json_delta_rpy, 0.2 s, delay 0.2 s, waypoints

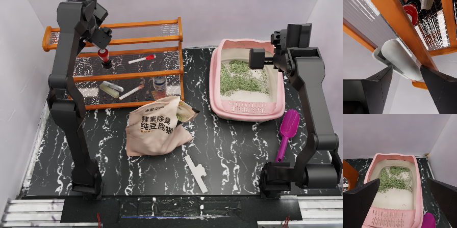R 353 -313 292, 78 -2 -62, -2 -100 0, 86. L 455 322 317, 55 36 -75, -77 56 -30, 48. Camera -270 -11 951, 53 4 -85, 0 -100 -4

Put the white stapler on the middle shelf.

{"right": {"position": {"x": 0.0, "y": 0.0, "z": 0.2}}, "left": {"position": {"x": 4.0, "y": -7.8, "z": -6.4}, "rotation": {"roll": -9.8, "pitch": -4.1, "yaw": 11.0}, "grip": 0.31}}
